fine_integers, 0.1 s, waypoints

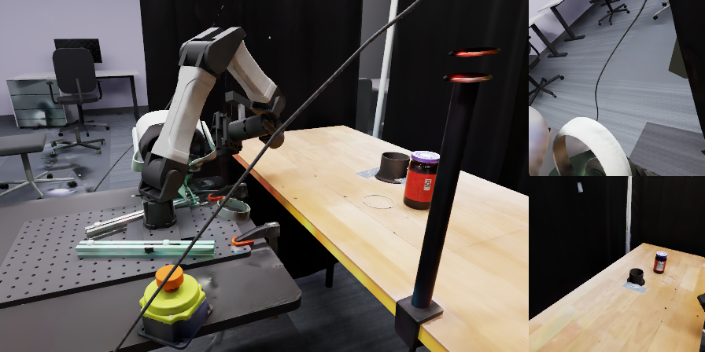R 154 264 82, -69 65 -31, 71 54 -44, 43. Camera 8 -718 398, 28 89 -37, 95 -30 0
15377,26429,8191,-10997,-15376,-1842,4263

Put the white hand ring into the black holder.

15153,27116,7612,-11013,-15342,-1927,4442
